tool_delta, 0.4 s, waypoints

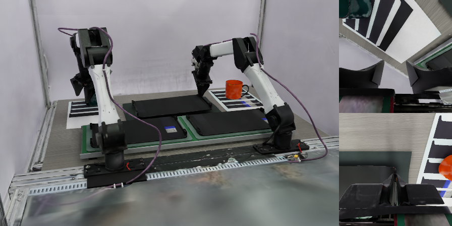R 159 514 1539, -13 87 48, 97 1 24, 10. L -371 445 1302, 2 96 29, 74 18 -64, 68. Camera 565, 0 38 93, 100 0 0

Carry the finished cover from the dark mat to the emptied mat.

R501497510503502500490 L515467529489486547501
